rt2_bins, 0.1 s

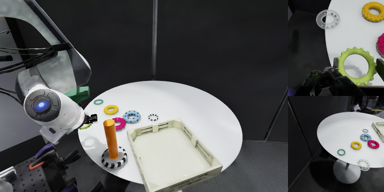R 347 61 120, 39 59 -71, 84 -55 0, 64. Camera 185 -484 536, 60 63 -49, 72 -69 0

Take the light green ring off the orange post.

0 131 128 123 128 128 129 132
